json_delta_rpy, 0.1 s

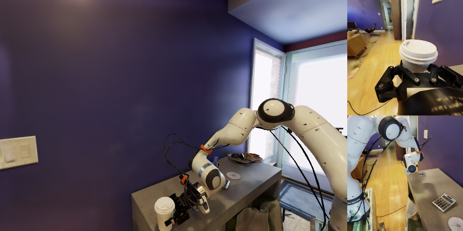R 570 373 103, 35 88 -31, 93 -36 0, 74. Camera 135 740 636, 70 -71 -13, -71 -70 -1

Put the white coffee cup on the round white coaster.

{}
